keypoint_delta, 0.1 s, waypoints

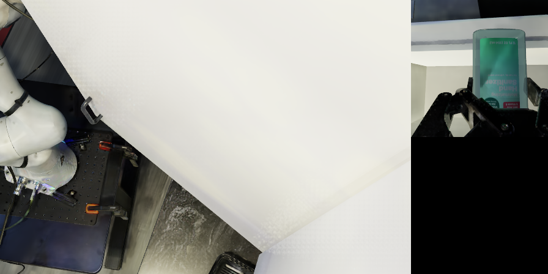R 157 903 424, 82 43 -39, 42 1 91, 74. Camera 1517, 0 96 28, 100 0 0

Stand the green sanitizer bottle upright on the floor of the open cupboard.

R499482494521482530490481459
